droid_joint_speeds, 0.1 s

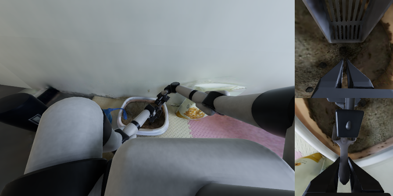R joints -42 12 -45 -52 -53 -25 -69, 571 -87 153, -1 2 -100, 64 77 1, 21. L joints -4 4 -34 -81 -13 65 -20, 464 11 35, 17 -18 -97, -66 -75 2, 9. Torso joints 26. Base. Camera 64 59 753, 69 -1 -72, 0 -100 1

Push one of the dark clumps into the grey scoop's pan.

[0.00, 0.01, 0.00, 0.00, 0.00, 0.00, 0.00, 1.00, 0.00, -0.03, 0.02, 0.08, -0.02, -0.05, 0.00, 0.91, 0.000, 0.000, 0.000, 0.00]
